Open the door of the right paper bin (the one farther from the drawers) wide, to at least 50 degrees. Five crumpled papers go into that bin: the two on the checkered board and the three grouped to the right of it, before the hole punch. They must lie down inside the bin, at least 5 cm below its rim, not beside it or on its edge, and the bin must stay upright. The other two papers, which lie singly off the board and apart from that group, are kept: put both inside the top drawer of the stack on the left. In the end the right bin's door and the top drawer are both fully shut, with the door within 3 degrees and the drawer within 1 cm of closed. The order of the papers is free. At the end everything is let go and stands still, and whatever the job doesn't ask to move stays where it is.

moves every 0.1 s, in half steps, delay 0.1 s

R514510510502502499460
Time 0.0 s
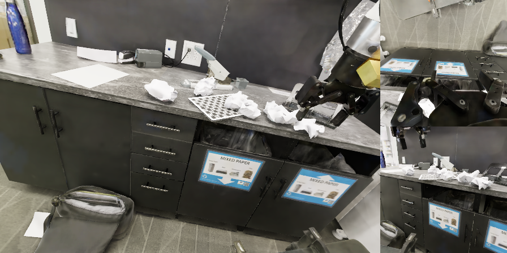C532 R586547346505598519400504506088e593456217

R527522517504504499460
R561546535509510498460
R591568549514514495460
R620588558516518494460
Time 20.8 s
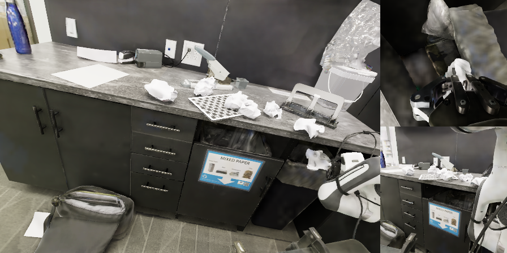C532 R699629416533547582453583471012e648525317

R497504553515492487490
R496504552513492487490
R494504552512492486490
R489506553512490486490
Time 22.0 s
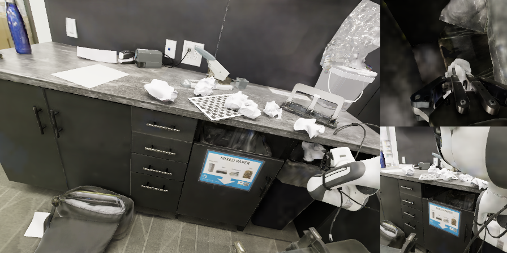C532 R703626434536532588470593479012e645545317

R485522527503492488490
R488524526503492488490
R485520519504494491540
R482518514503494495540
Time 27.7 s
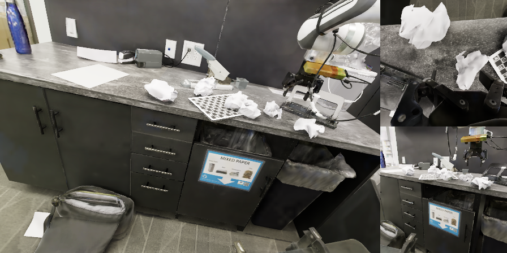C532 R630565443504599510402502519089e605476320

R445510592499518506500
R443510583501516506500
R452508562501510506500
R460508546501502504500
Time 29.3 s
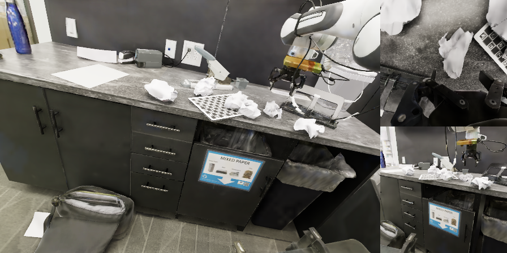C532 R622566458503600509405500531089e602496333

hold
R500520498
R500542500
R499572504
R500596508501502502500
R502598509
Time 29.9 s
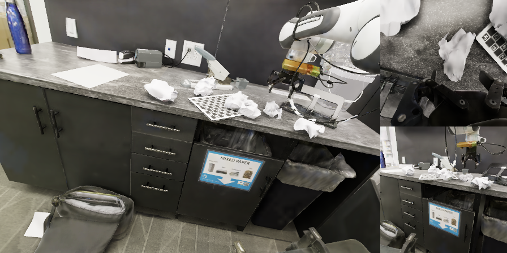C532 R622570458503600508405500531089e602497333

R502590509
R502574509
R498558508
R496536507
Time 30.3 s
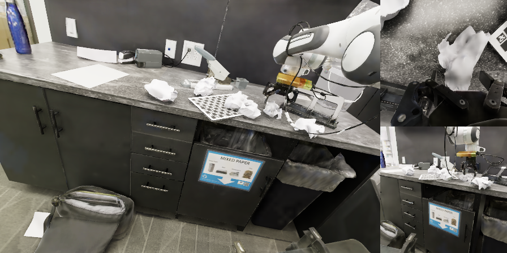C532 R622585459503600507405500531089e603503335

R496518507
R496506507
R496500507
R496500507504502501460
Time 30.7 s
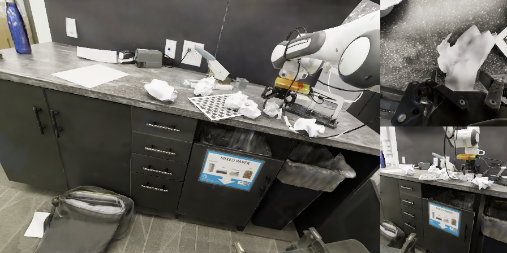C532 R623589459503600507405500531089e603504336

R496500507504502501460
R497500505502502500460
R496502501502502500460
R498502500500502500460
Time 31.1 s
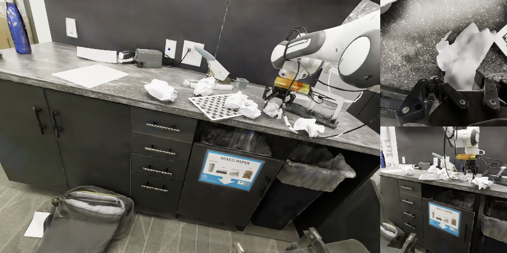C532 R622588460503600509405500531064e603504336

R500502498500502500460
R501504496500502500460
R501504496498500500460
R501504496498500500460
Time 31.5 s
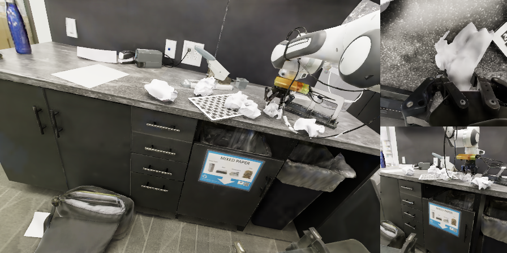C532 R622588460502600509405499531048e603504336

R501504496498500500460
R501504496
R501504496
R501504496
R501504496
R501488494
R500472492
R498438481
R496406472
R495386460
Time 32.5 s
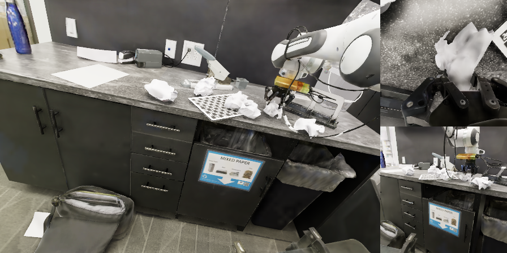C532 R622586460502600509405499532048e603503335

R493380451
R494400449
R494420449
R497450460
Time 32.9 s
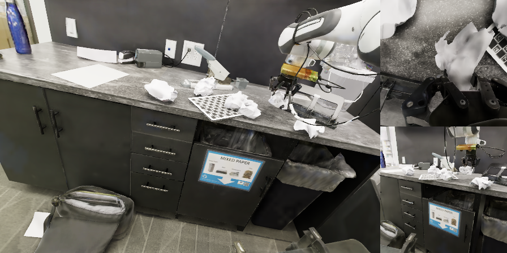C532 R621572457502599510405499531048e603493332

R499470471
R499480479
R499484485
R500482490
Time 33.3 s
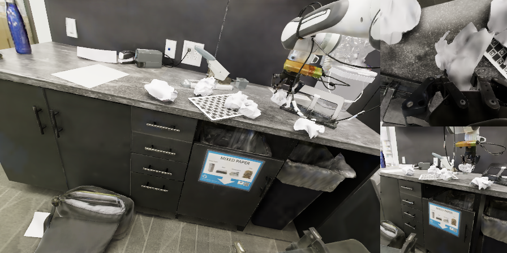C532 R621570454502600509405499531048e602488329

R502478492
R501478494
R501484494
R499492496
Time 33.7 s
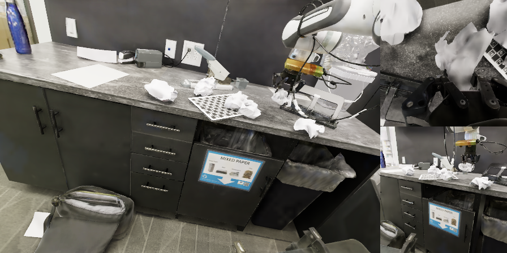C532 R621568453502600509405499531048e602487329

hold
R500504498
R500504500
hold
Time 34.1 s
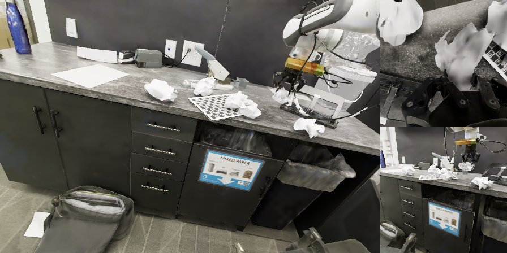C532 R621567452502600508405500531048e602486328

hold
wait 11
R509500488504504499490
R517500471509508498490
R526498445513514497490
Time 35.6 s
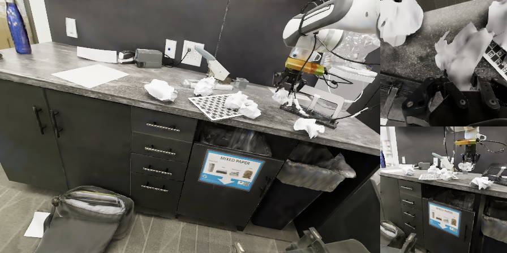C532 R621567452502600509405499532048e602484327

R532496417515518497490
R535488389517520496490
R533482370519520496490
R530476357523522497490
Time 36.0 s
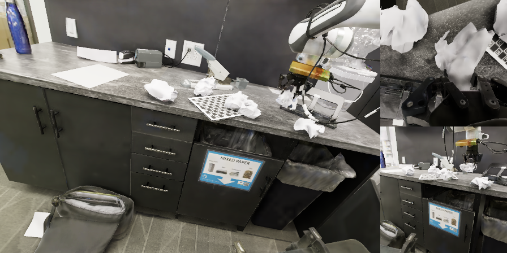C532 R626567447505598517408498540048e602475320

R528470348528524496490
R530464343533526498490
R531458339537526499490
R545456332544530498490
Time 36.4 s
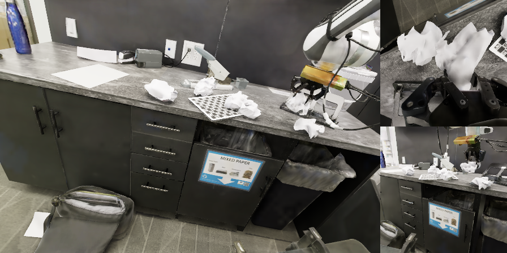C532 R632563432509595530414493550048e601460304

R558456327548536499490
R578482323547540501490
R590510324543544502490
R593550337534544502490
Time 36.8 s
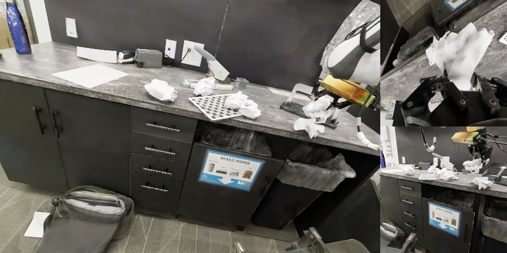C532 R643558412517585549424480561048e600450286

R592580351528544503490
R579614387522540503490
R572636417520536503490
R568656465522530503490
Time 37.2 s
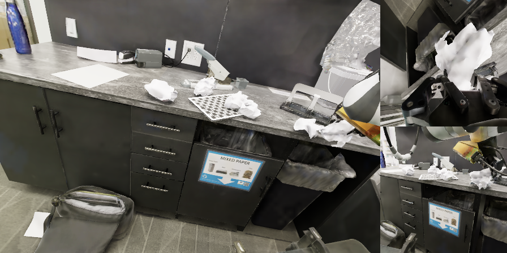C532 R656569391527579555438470573048e603451284

R569668504524526504490
R575676530524524504490
R583676547524522504490
R594674556526520502490
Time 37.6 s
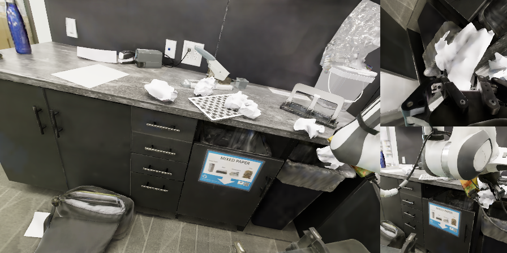C532 R664592388533574559449461577048e614463303

R601670557526520502490e594702622
R604662556527518500490e586704597
R602654556527516500490
R593622559526514496490
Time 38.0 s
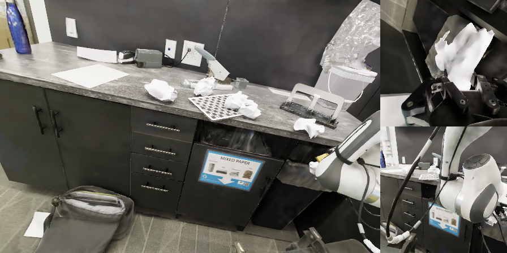C532 R674614393536570562458453578048e626485319

R584596561526510494490
R573560571527508492490
R566534578527506492490
R559510580527504492490
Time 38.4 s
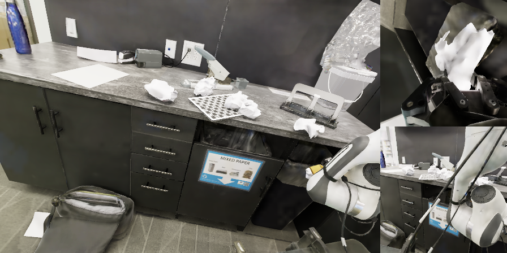C532 R685631402540563567463445575048e634509326

R555496579527504490490
R547488571525502490490
R541488561523502491490
R536486556521502491490
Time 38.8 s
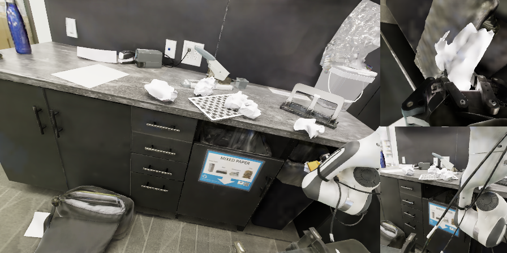C532 R690631414542555572463438569048e635518327

R532486553518502492490
R530484553518502492490
R529484550518502492490
R529488548516502492490
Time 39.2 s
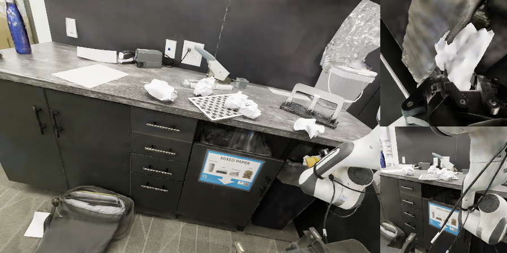C532 R693628423543548576462433564048e635524327

R530492546516502492490
R528498544514502493490
R527502543514502495490
R526508539511502497490
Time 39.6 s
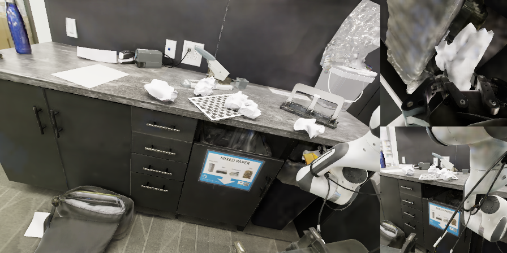C532 R695626430544542580460429559048e635531327

R526510539509502496490
R525514535507502496490
R525516533507502496490
R524520528507502496490
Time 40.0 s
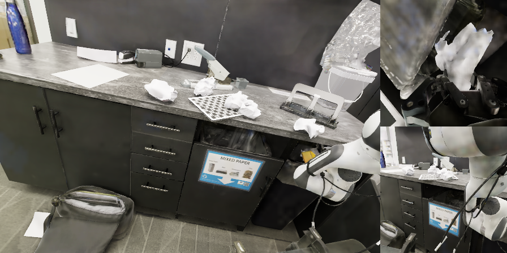C532 R697627436544539581460427556048e634537327

R522520528507502498490
R521522526505502497490
R519520525505502497490
R519518523505502495490
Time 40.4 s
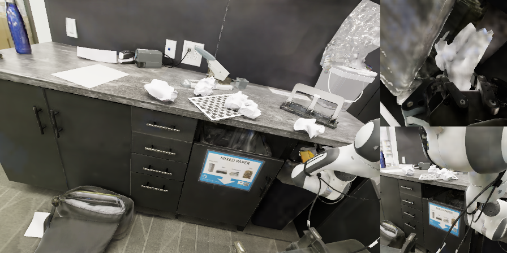C532 R698629441544537582461426555048e634545326

R519516523505502495490
R517514523503502495490
R515510522
R512506517503502497540
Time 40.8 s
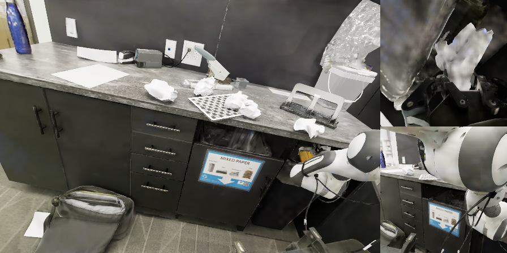C532 R700631444545536582461426554048e632552324

R508504510503500497540
R505504505503500497540
R502506500503500497534
R502506500500500498526
